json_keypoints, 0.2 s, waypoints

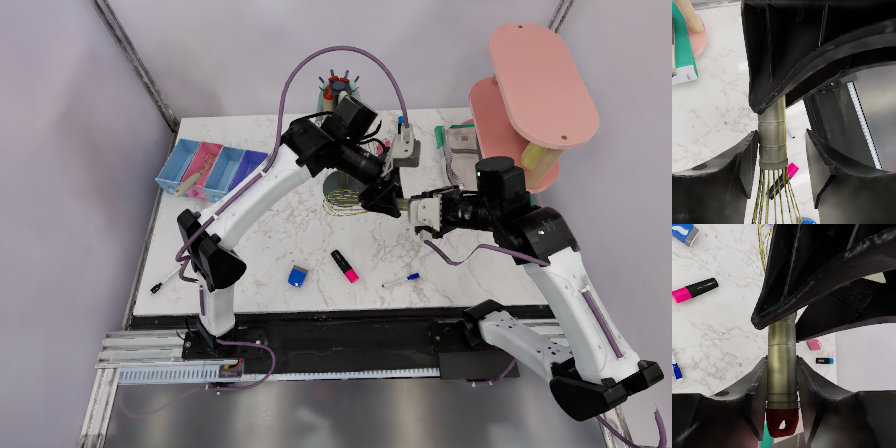R 204 -145 315, 41 78 -48, 76 0 64, 26. L 210 -110 319, -27 -82 -50, -96 25 12, 44. Camera -182 3 956, 48 2 -88, -2 -100 -3
{"right": {"points": [154.9, -238.3, 372.9, 186.3, -145.0, 300.6, 221.2, -145.1, 330.0]}, "left": {"points": [242.4, -11.9, 379.1, 179.1, -102.6, 322.7, 240.4, -118.2, 315.1]}}

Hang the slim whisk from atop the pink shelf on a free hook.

{"right": {"points": [155.0, -239.0, 372.1, 195.5, -145.9, 307.3, 210.9, -145.9, 320.1]}, "left": {"points": [242.5, -15.7, 375.9, 184.2, -108.9, 318.3, 246.0, -122.5, 312.8]}}
